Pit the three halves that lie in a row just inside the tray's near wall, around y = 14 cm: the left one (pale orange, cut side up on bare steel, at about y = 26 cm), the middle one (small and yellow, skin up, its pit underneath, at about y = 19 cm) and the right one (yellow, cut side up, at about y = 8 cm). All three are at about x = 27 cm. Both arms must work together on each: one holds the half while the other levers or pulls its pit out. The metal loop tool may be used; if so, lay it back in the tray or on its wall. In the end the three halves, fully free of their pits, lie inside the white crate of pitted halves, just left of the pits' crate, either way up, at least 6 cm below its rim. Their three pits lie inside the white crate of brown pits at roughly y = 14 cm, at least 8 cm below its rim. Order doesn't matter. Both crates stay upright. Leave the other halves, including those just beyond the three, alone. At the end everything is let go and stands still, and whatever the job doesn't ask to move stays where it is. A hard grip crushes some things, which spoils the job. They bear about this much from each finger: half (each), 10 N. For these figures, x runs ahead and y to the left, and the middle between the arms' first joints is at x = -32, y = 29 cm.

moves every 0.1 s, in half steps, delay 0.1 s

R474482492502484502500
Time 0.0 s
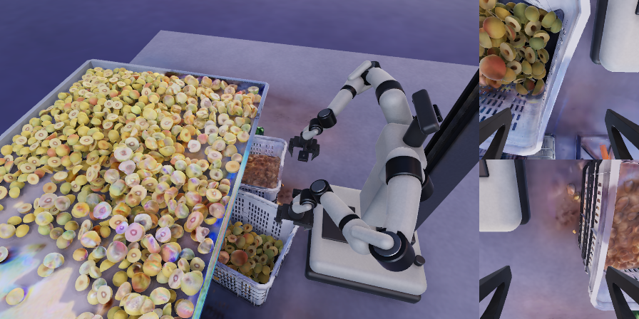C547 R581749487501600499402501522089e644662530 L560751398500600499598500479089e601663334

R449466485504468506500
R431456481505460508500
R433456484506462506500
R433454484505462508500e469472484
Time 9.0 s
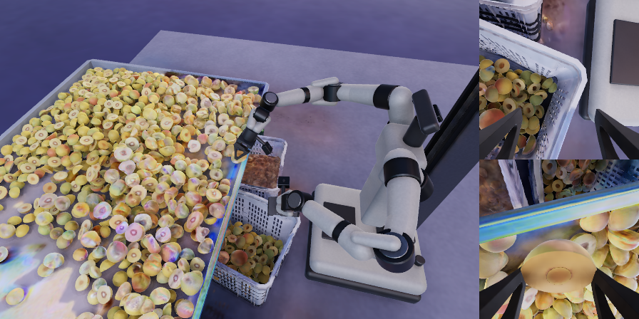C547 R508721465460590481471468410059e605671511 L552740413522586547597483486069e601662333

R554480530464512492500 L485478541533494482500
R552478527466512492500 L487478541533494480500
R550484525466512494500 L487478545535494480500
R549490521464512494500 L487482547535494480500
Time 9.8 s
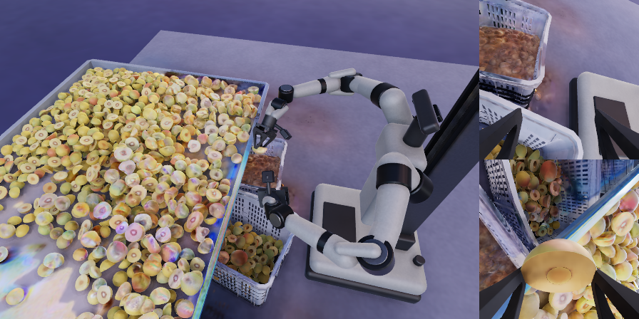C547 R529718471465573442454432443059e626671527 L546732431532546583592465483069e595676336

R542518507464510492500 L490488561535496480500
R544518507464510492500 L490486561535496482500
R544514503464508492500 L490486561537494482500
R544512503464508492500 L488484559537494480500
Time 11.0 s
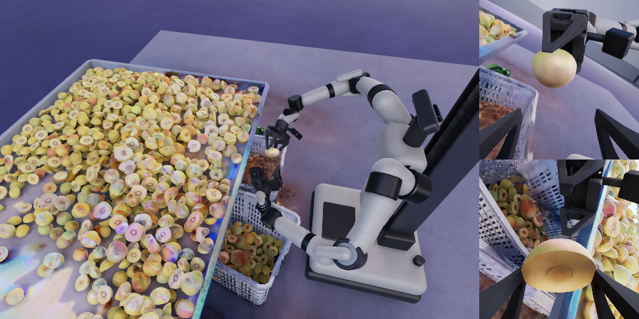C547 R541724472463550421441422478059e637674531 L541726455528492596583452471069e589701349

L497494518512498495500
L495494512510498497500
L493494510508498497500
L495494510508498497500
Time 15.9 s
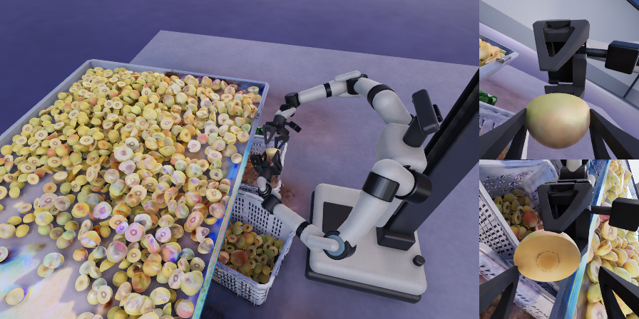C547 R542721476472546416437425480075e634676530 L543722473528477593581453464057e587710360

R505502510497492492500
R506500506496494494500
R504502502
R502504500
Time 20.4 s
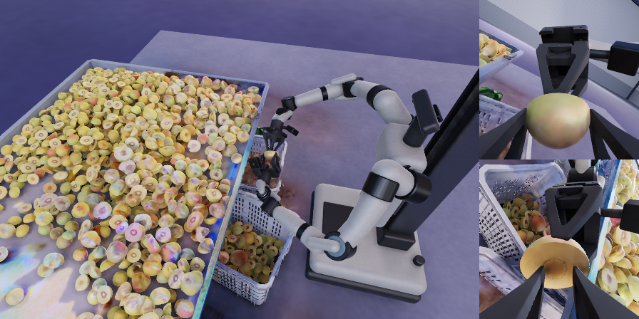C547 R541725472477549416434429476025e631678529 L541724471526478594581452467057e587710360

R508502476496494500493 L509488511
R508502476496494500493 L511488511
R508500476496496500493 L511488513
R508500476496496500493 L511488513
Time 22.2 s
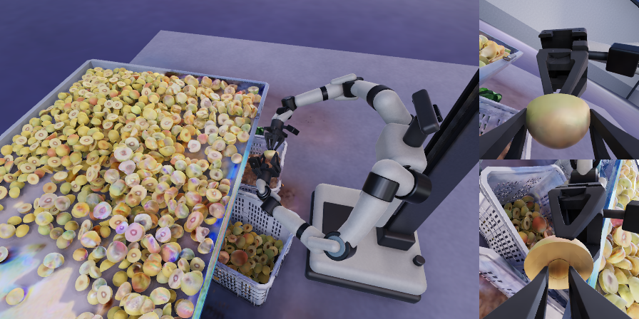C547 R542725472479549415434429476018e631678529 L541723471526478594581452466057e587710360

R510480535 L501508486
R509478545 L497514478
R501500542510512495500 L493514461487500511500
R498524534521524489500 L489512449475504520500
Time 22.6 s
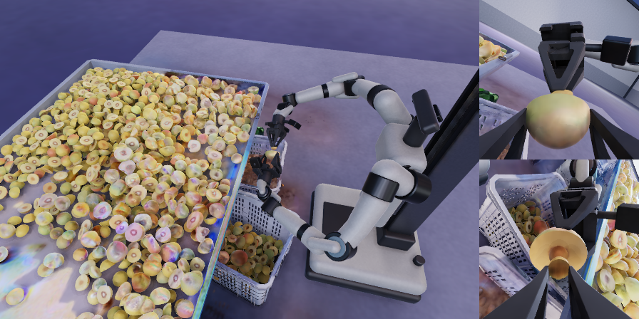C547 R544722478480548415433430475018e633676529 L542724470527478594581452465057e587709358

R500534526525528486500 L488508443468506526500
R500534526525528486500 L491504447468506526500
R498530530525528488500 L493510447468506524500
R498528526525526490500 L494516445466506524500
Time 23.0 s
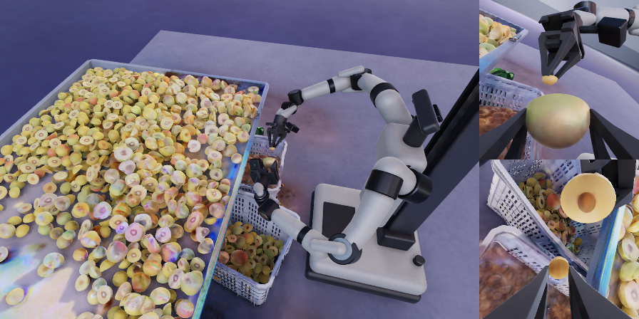C547 R544729483472564429422441478018e638669531 L540725459531501595587460472057e586699351

R498530526525526490500 L494514445466506524500
R498530526523528489500 L494510445468508524500
R498530526523528487500 L492510445468508524500
R498530526525526488500 L492512445468506524500
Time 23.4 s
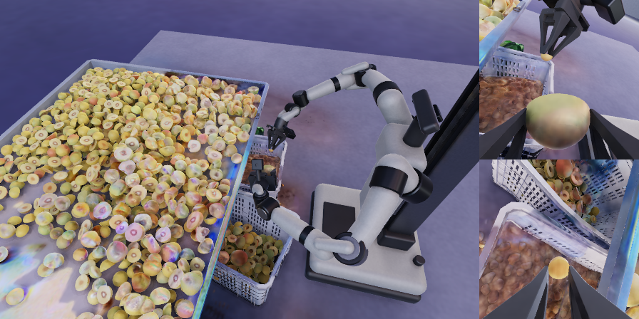C547 R543736488466578447413452485018e640664531 L538727450533527590592470475057e587689346

R500528524525526488500 L492510443468506524500
R501530522525526488500 L492510443466506524500
R501532518525524488500 L492510443466506524500
R499532514523524487500 L492510445468506524500
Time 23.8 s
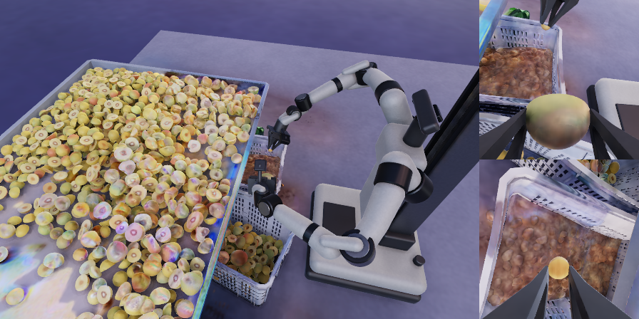C547 R543743495466589469407463495018e640663530 L536729439530551581595481477057e588679343

R497534512523524487500 L490516445468506524500
R495534512523522487500 L488520445468504524500
R493538508519518489500 L487524449468504524500
R491540509516516493500 L485528453468504524500
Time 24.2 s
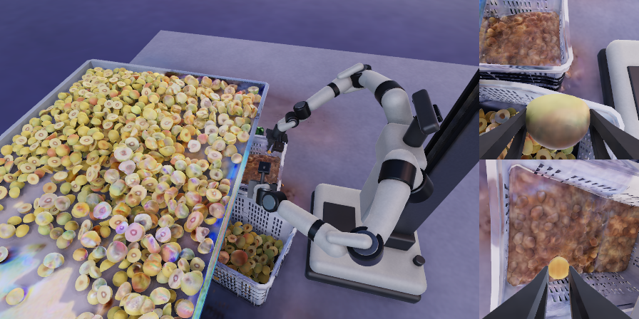C547 R543750498471595490404472506018e634665528 L534732430523571566597493475057e590672341

R493546518517518491500 L483532455468504524500
R493548516515518491500 L483536457468504526500
R491552509515518491500 L481542459468504526500
R495556508515518489500 L480544463468504524500
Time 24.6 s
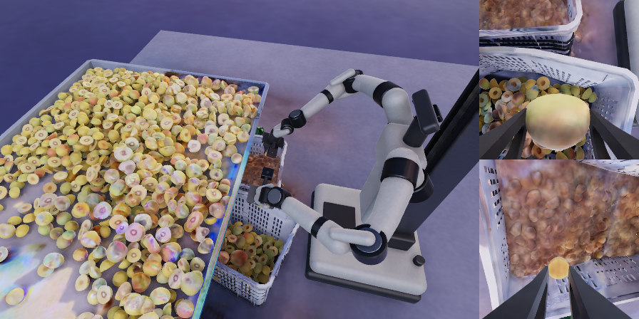C547 R540758502475597504404475515018e627670525 L531740422511587548596503471057e591669341

R496556506511512493500 L478548467470504524500
R494552506506506496500 L480550475472506526500
R493554510 L479556477470506526500
R493554510 L479558477470506524500
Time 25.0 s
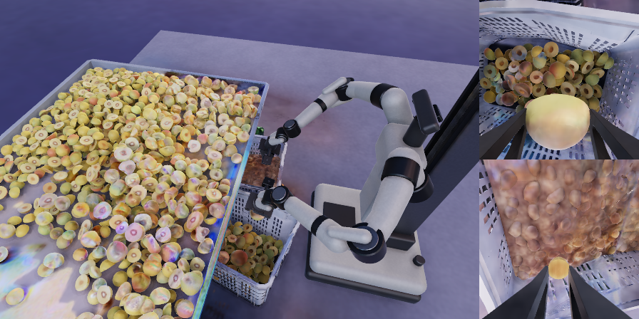C547 R539768503481597512404479521018e621677522 L527750414497596528593513467057e590670342

R492554505 L477558478470506524500
R488552503 L474558474470504526500
R490548503 L475562478474504522500
R492546501 L475566488481504517500
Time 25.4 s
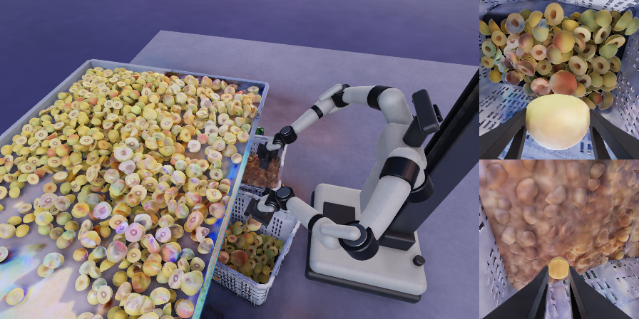C547 R537779505482597513405479521018e618684519 L524762410481598508589521459057e587675346

R494534502 L482552493487502511500
R494530502 L488556495494500506500
R492532503 L480564493
R492534503 L476566494
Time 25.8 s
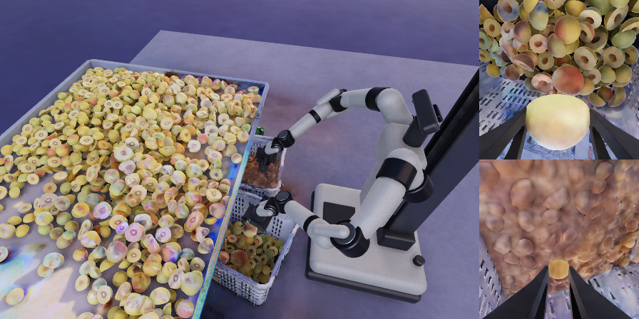C547 R536785506482597513405479521018e616689517 L520774408475597501587523456057e584682351

R494536502 L484570499
R494534500 L482570507
R494534502 L480570505
R496524500 L488544505
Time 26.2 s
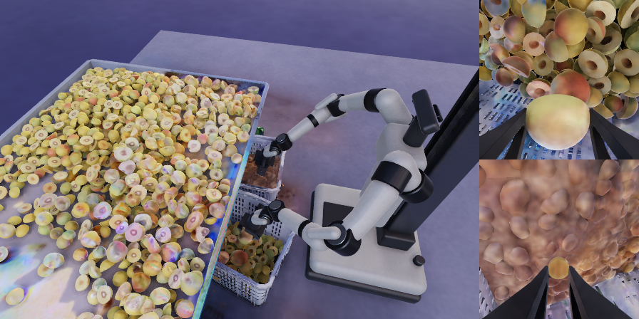C547 R535792507481597513405479521018e615693515 L516788407474597500587523457057e583691356

R496524500 L490546505
R492528501 L480558503
R494532504 L478564503
R498524500 L496552502
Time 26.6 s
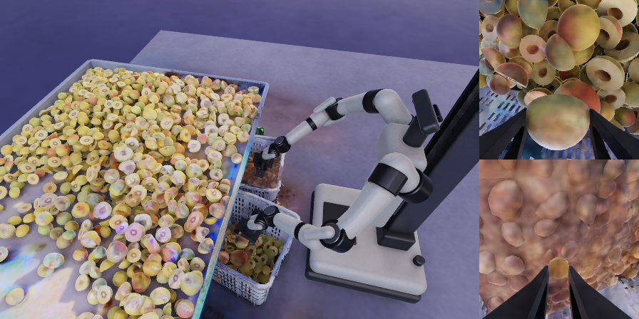C547 R533797508481597513405479521018e614696513 L512798407474597500587524457057e582698362

R496520500 L495540508
R492516501 L488534505
R496518502 L484530503
R498516500 L490528501
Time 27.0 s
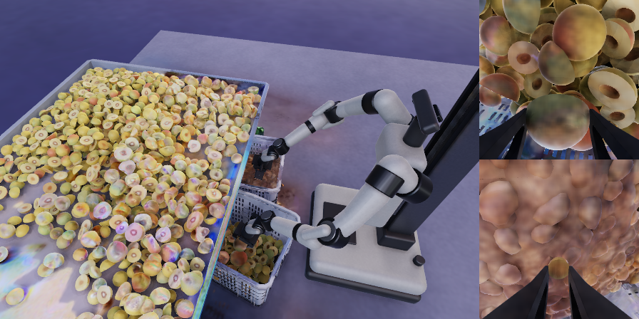C547 R533800508481597513405479521018e613699511 L510806408474597501587524457057e582704367

R498514500 L500528500
R498510500 L502526496
R498508500 L501520492
R498506500 L501518490
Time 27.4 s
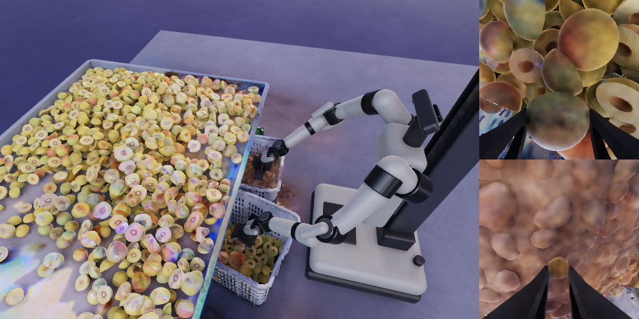C547 R532802508481597513405479521018e612700510 L509810410474596502587524457057e581707372

R498506502 L501518490
R498508502 L501518488
R498508502 L501518488
R500506500 L501516490
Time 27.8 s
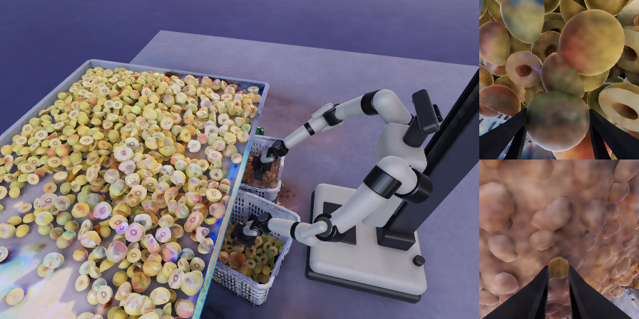C547 R532803508481597513405479521018e612701509 L508812410474596502587525457057e581708374

R498504500 L503514488
L505510490
L505508490
L505508490
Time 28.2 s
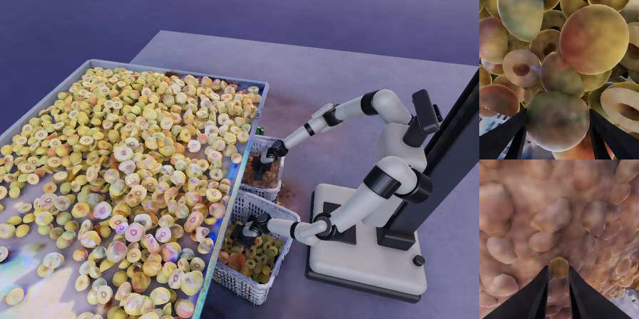C547 R532804508481597513405479521018e612701509 L508813409473596502587525457057e581708375

L505508490
L505508490
L504506494
L506504496
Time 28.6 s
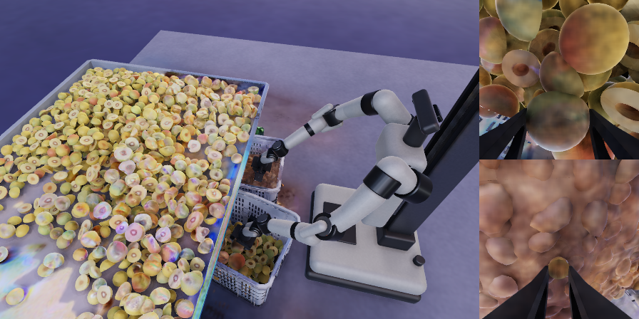C547 R532804508481597513405478521018e612702509 L508813409473596501587525456057e581709375

L504504496
L504504498
L504504498
L502502498
hold
R500498500500500500517 L502500498500500500514
R502498500500500500517 L502500498500500500513
R508466495500500500511 L510450499500500500508
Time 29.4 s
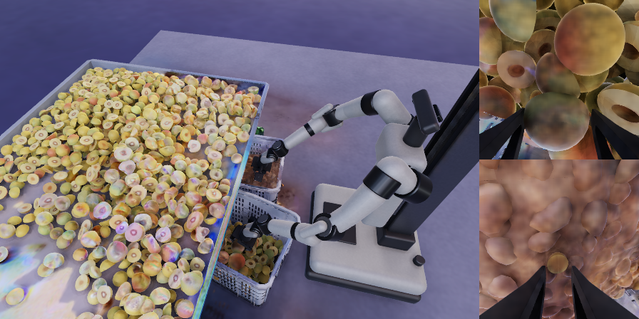C547 R532804508481597513405478521028e612701509 L509815409474597501587524456065e582708373

R517432491 L514396503
R518414495 L508366501
R517408509 L503366486
R519414509 L513376485
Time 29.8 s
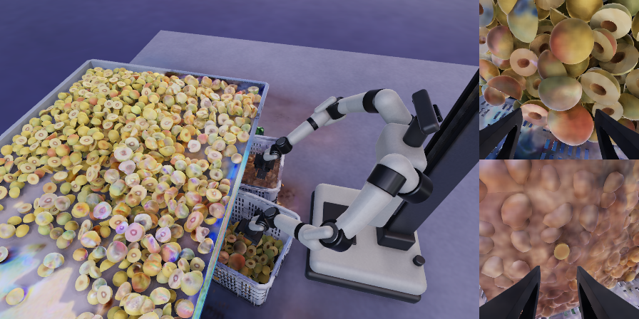C547 R535792504480597512405478520034e615694515 L515798409474597502586524456068e582698361

R524420504500500496500 L520378493
R520424503502488496500 L520386501504498498500
R515426509506478498500 L516390507506498498500
R515430511506474498500 L513406511515494489500
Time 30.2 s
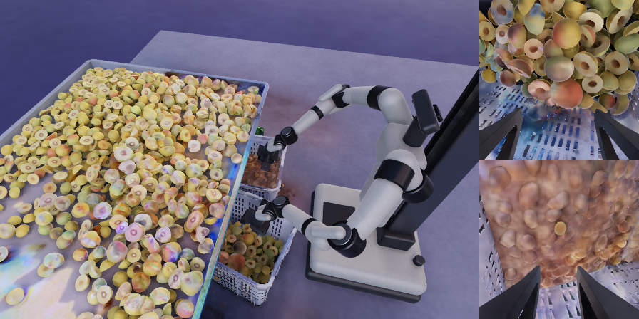C547 R538777504480597511403478515034e619683520 L520777409476597503587523456068e584684351

R513430511506474498500 L517420521525494480500
R513430511506474498500 L514428527532494478500
R511430509506474498500 L518434529530494478500
R513430509506474498500 L518434535530496478500
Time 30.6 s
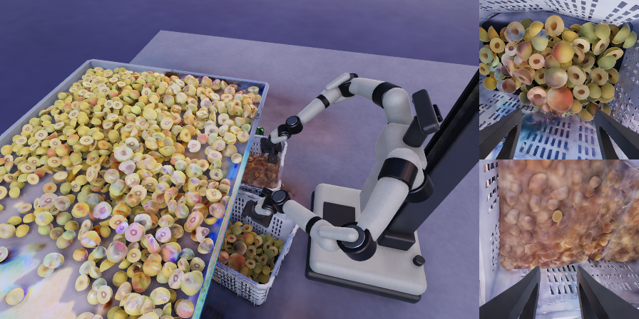C547 R540764504478597510402479495034e624671524 L524762412489598519592517465069e587676346

R513430509508474499500 L520434537532496478500
R515432509508474499500 L520434535532496478500
R513432509506472496500 L522438532532496478500
R513434511506472496500 L522442535532496478500
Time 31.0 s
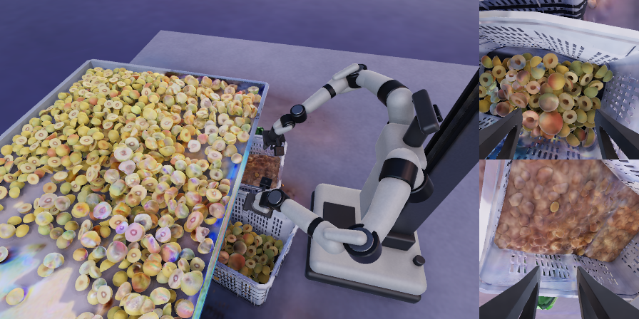C547 R542751505476597509406480474034e630662525 L528750419504592540596508472069e589673343

R509436511506474498500 L520444535530496476500
R503440508506474498500 L517448539532496476500
R497442510506474500500 L515450539532496478500
R491448511508476501540 L514458535530496478500
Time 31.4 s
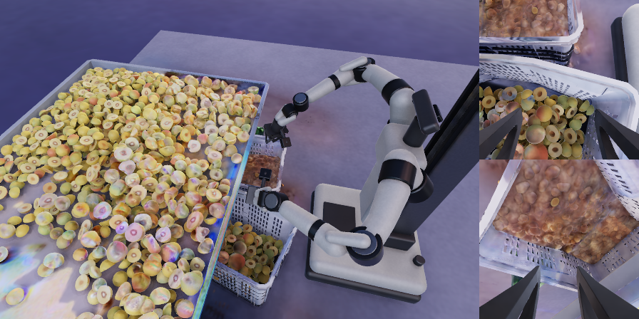C547 R543739504476597507413482454034e634655525 L532740427517579559597497476069e590674341

R489456519510476499540 L512462535530496476500
R483462519510476499528 L509466541532494476500
R479464515508476499509 L511468545533496478500
R473472508508474499500 L513474549533496478500
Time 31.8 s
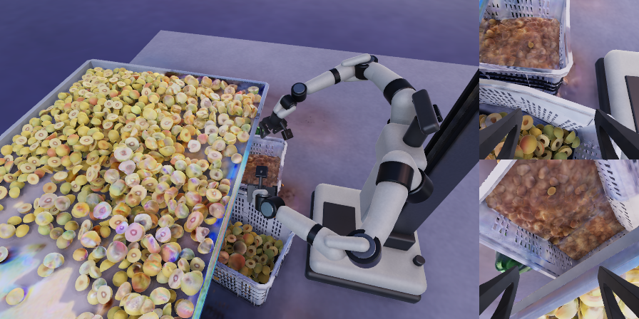C547 R540731507474596507423484438075e634652525 L535734432526561575597484479069e590677341

R467476508508472501500 L509476549532496478500
R463482510508474499500 L509478549533496478500
R459484509508474499500 L509476551534496476500
R458486505508472501500 L507480549534496476500
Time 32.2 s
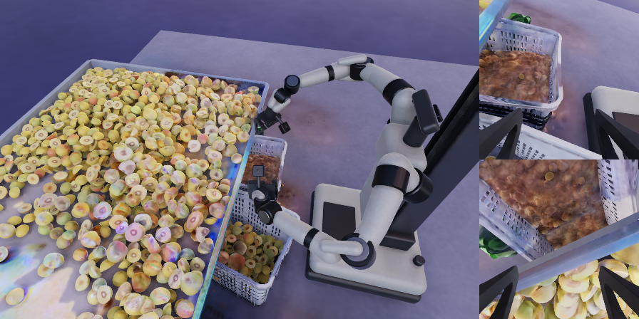C547 R532725510473596508437488424076e629653523 L537731441531538587594473479069e589685343

R462492502506472500500 L507478549533496478500
R462492504506474498500 L507478549533496478500
R460490505506474498500 L507476547533496478500
R460490501504474500500 L505476544531496480500
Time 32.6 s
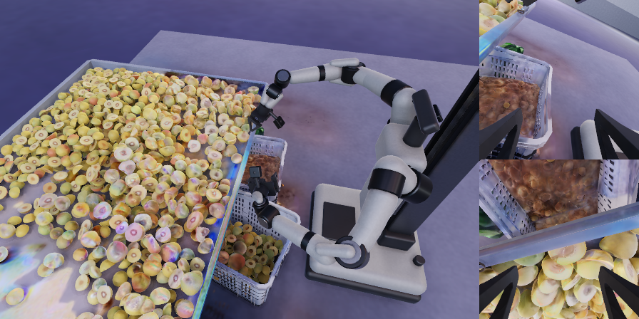C547 R524722512471595508453493412076e621656520 L538729449531513594589461476069e588694346

R468494498504478498500 L504478538527498484500
R476498496504484498500 L502478530523498487500
R486500493502490500500 L501480518514498493500
R488498495500492500500 L499482516512498495500
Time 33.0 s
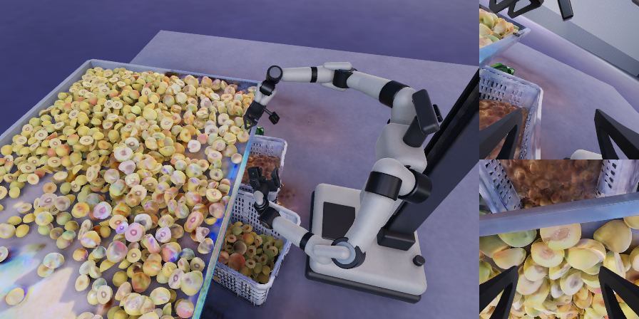C547 R518720513470595507465496406076e613658516 L539728455529495596584455472069e589701350

R488498503502492498500 L497480516512498495500
R486496501502492500500 L499480518512498495500
R488498495502492500500 L497484516512498497500
R490500497500492500500 L495484514510498497500
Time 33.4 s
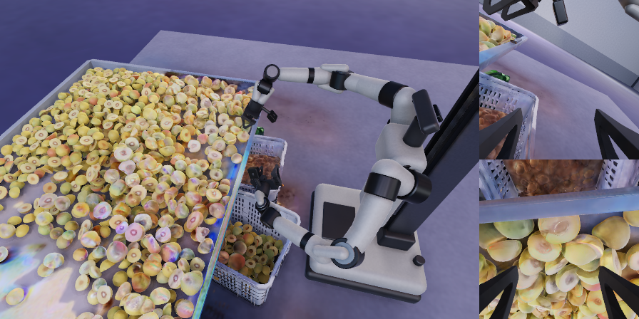C547 R515719514469595507471498404076e610660513 L540727457528487595583452470069e589704351

R492500501500494500500 L497482514510498495500
R492500499502494498500 L497482514510498497500
R492500497 L497484512508500499500
R494500494 L495484508506500500500
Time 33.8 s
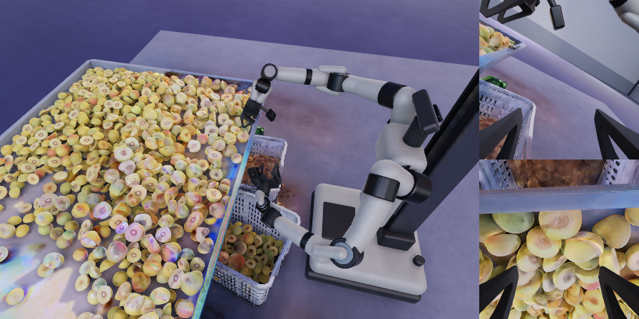C547 R514719514469595507475499403076e607661512 L540727459526482595581451468069e590707352

R498500496 L496482504
L496482504
L496484504
L496484504
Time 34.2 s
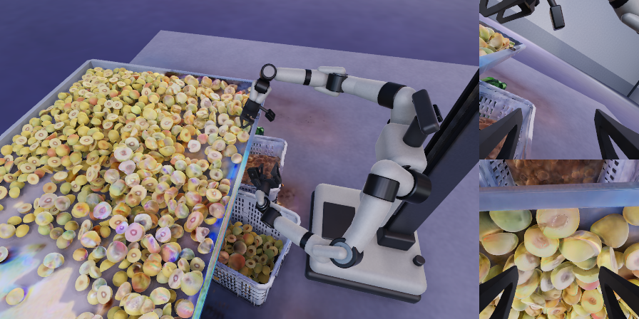C547 R513719514470595507475499403076e606661511 L540727459526481595581451468069e590707353

L498486504
L500492502
L500494500
hold
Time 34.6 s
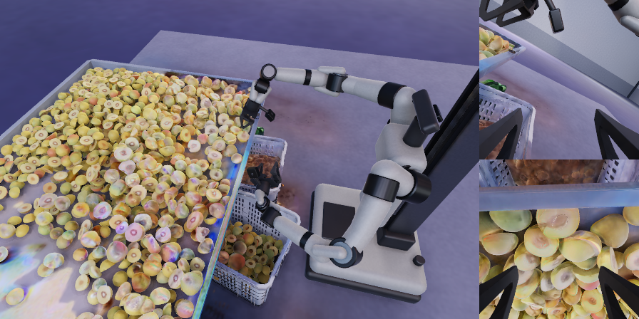C547 R513719514470595507475499403076e606661511 L539726460525480595581451468069e589707353

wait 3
R494530498508498499500
R490558497516498497500
R491558491512498497500
R493554491512498495500
R492548499512500495500
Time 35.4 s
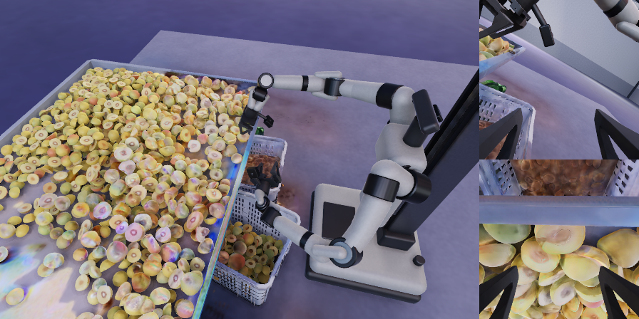C547 R512728514472595513477507403076e604665509 L539725460525480595581451468069e589707353

R492540497508502495500
R498538500503502492500
R500532504501502492500
R502526500498500494500
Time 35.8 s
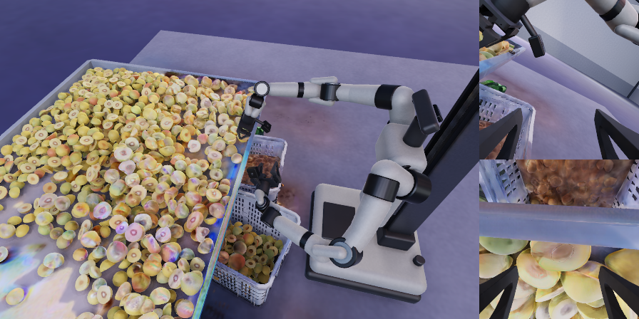C547 R511735515476595519476513404076e600669505 L539725460525480595581451468069e589707353

R500520494498500496500
R500516496e489496483
R500516500e493494488
R498510504
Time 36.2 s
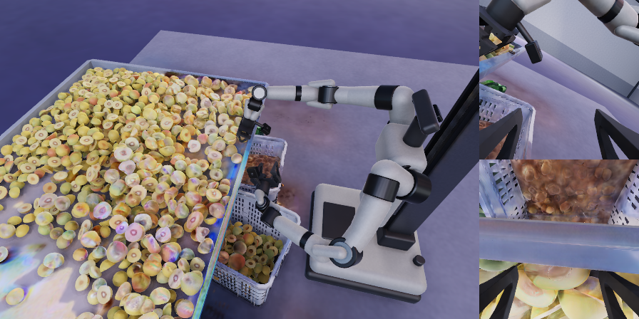C547 R512740514480596518477513404076e598670502 L539725460525480595581451468069e589707353

R494504502
R496506502
R496506502500500502496
R496508502
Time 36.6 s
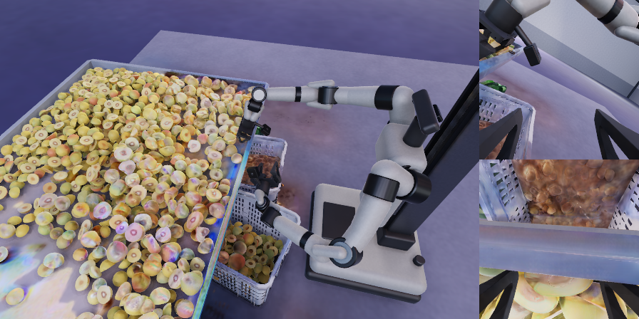C547 R511741515479596518477513404075e597670501 L539725460525480595581451468069e589707353

R498508500500500500495
R498504500500500500495
R498502500500500500495
R498500500500500500495
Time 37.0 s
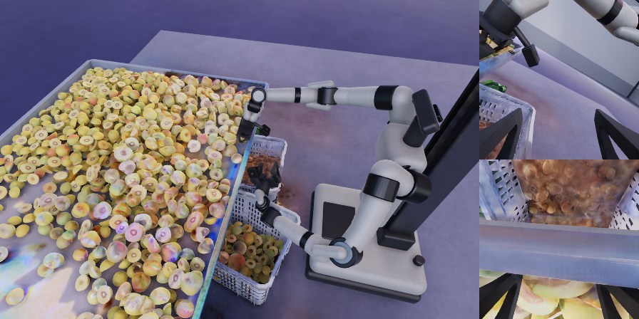C547 R511742515478596518477513404067e597670501 L539725460525480595581451468069e589707353

R502502500500500500495
R502502498498500500495
hold
R500500506
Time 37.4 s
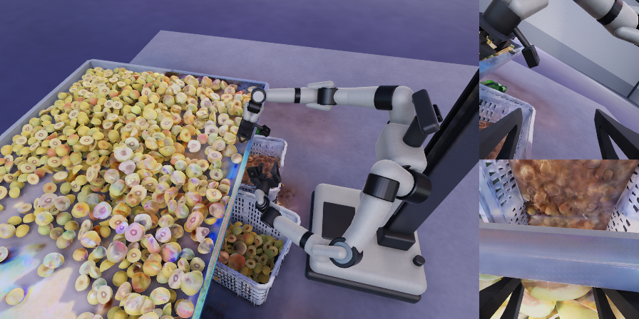C547 R511742514479596517477513403061e597671501 L539725460525480595581451468069e589707353

hold
hold
R498498498500500500495
R498500498500500500495
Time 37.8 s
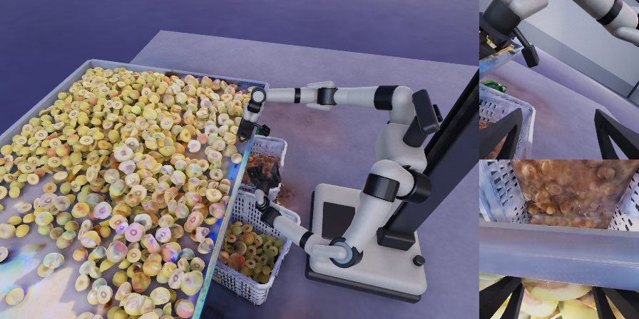C547 R511742515479596518477513404060e597671501 L539725460525480595581451468069e589707353

R500498500500500500495
R500500498500500500508
hold
hold
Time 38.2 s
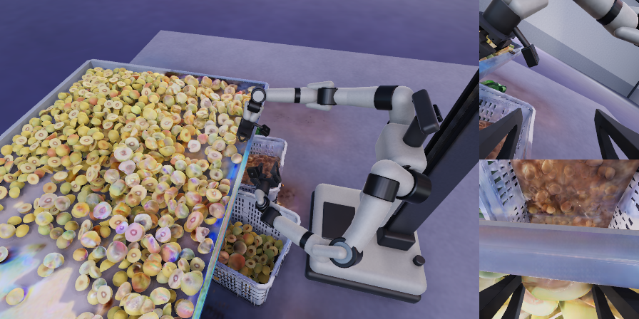C547 R511742515479596518477513404059e597671501 L539725460525480595581451468069e589707353

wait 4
R496482500497500510500
R492462499495500520500
R495444510488502523500
R497432518484504523500
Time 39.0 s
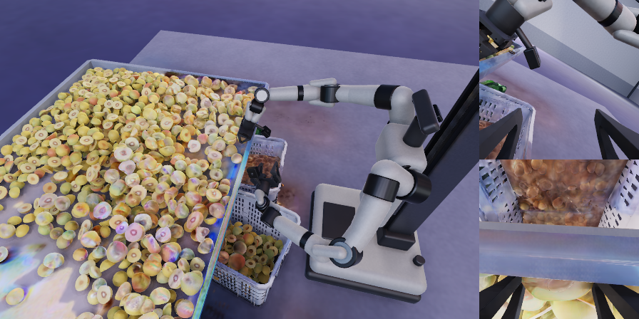C547 R511740512472595513478506403059e602670507 L539725460525480595581451468069e589707353

R501432512478504523500
R506436498472502524500
R519452489467502512500
R529464486466504498500
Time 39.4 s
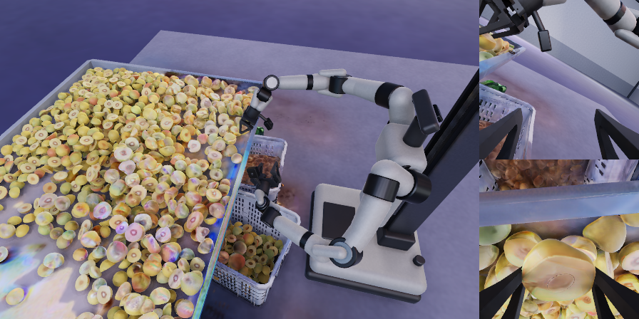C547 R511726511457590497476486404059e611666516 L539725460525480595581451468069e589707353

R538476474464504492500
R538476468464504492500
R542476475466502492500
R542478469466502492500
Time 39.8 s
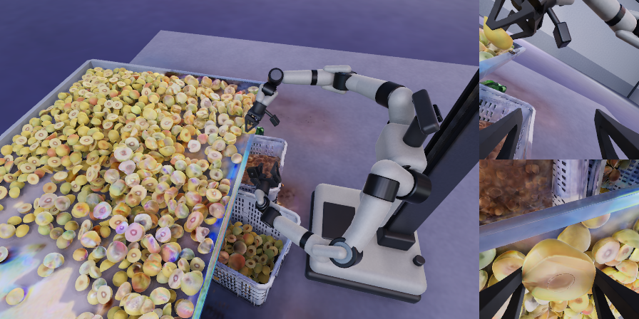C547 R518722505462589474472462412059e616663520 L539725460525480595581451468069e589707353

R540478465464502492500
R540482465464502492500
R537486462464502492500
R537494458464502492500
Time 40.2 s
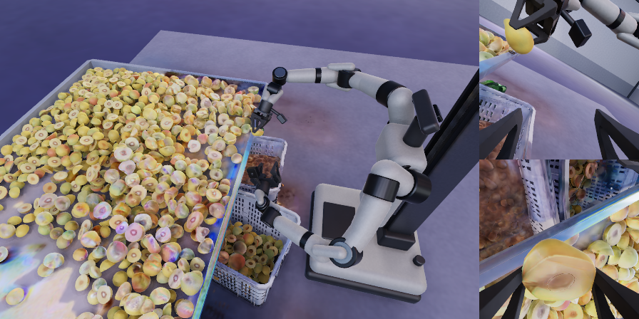C547 R526718497467582453467443425059e620662522 L539725460525480595581451468069e589707353

R533500454464502492500
R533508452462502492500
R529514450462502492500
R527516450462504492500
